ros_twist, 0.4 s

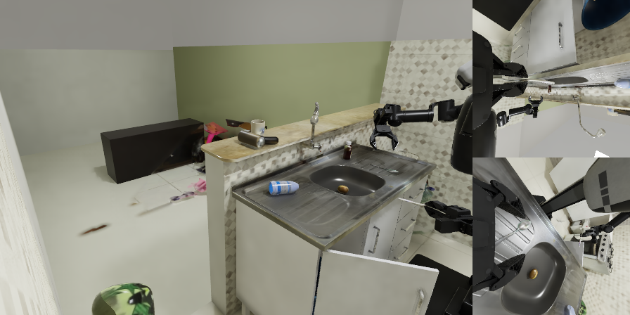R 422 -96 804, -50 55 -67, 74 67 0, 92. L 73 280 740, 83 -52 -19, 15 -13 98, 7. Camera -187 1546 1346, 72 -60 -36, -64 -77 0

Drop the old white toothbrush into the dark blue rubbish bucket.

right_twist: {linear: {x: 0.000, y: 0.000, z: 0.000}, angular: {x: 0.00, y: 0.00, z: 0.00}}
right_gripper: {position: 0.092}
left_twist: {linear: {x: 0.007, y: 0.013, z: -0.035}, angular: {x: 0.06, y: 0.02, z: 0.04}}
left_gripper: {position: 0.000}
